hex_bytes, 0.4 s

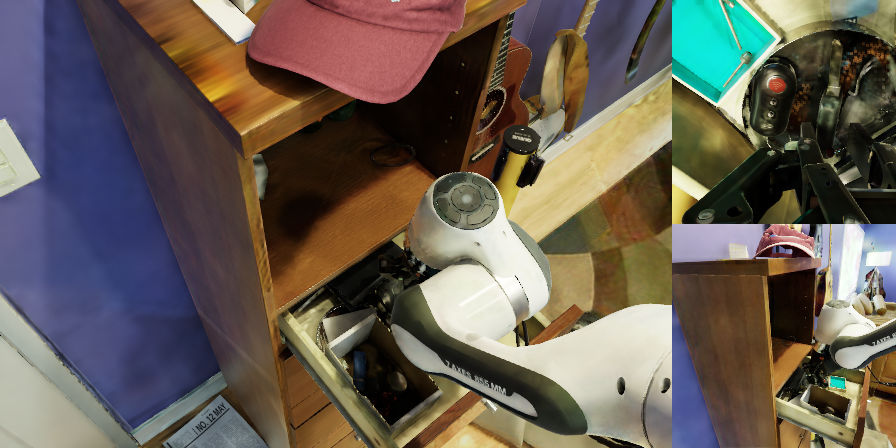R 132 840 474, -1 96 28, -100 0 -3, 26. Camera 764, 1 83 56, 100 -1 0

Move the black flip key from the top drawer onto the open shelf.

81F7FC87C7FE7FF808B02
